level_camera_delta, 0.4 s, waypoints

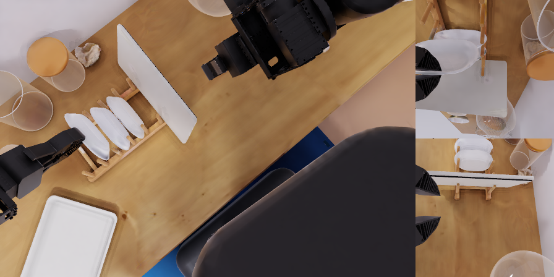R 17 646 229, -36 93 11, 76 22 61, 27. L -247 709 110, 57 57 59, 42 -82 39, 4. Camera 887, 0 99 15, 100 0 0

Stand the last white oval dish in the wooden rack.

R500500500501500499501 L490500504504503500496
